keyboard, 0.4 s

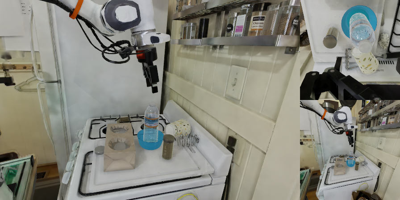R 18 176 631, 19 98 4, -23 0 97, 86. Camera 501, 2 33 94, 100 -5 0

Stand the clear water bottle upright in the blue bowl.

> r1
